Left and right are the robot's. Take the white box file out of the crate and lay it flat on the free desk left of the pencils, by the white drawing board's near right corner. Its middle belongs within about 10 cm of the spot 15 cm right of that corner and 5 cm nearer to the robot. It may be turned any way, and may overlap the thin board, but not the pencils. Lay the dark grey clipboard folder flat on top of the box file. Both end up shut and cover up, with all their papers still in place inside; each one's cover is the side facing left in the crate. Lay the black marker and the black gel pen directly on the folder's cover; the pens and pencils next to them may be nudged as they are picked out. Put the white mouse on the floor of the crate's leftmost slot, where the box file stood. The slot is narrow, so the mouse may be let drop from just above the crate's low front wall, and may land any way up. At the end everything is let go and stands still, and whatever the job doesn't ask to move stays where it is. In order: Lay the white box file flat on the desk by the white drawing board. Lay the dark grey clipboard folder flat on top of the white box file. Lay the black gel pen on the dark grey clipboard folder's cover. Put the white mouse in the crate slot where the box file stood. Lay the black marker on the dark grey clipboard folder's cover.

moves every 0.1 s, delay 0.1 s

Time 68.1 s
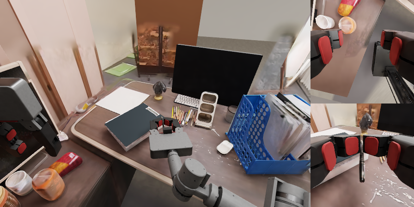C537 R508649408488525596599501512002e584624275 L392616332498600502600502497106e361559305 E500537

R441501515499485500499
R441501515500485500499
R439502514500485500499
R440502515500486500499
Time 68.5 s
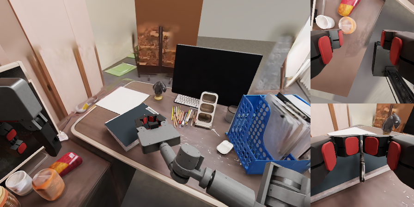C537 R484651414468526591594500533002e581617283 L392616332498600502600502497106e361559305 E500537

R445503513500487501499
R452506511500488501499
R472515506500493500499
R488520501
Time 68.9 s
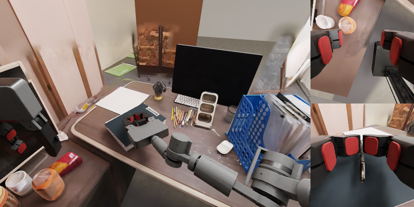C537 R464654420453526584587501549002e572608288 L392616332498600502600502497106e361559305 E500537

R497516499e480502485
R498509498e487502489
R499505499
hold
